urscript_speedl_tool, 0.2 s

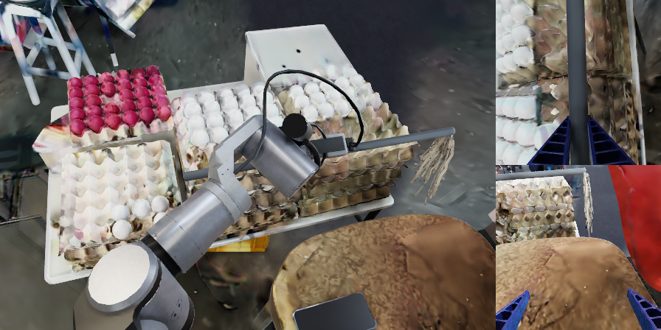R 564 681 141, -14 29 95, 99 3 14, 103. L 143 640 498, 33 75 57, 21 53 -82, 20. Camera 953, 5 80 59, 100 -6 0

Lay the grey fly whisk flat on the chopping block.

speedl(in_tool([0.000, 0.000, 0.000, 0.00, 0.00, 0.00]), a=5) # right
rq_move(0) # right
speedl(in_tool([0.034, 0.046, -0.011, 0.05, -0.07, -0.06]), a=5) # left
rq_move(255) # left
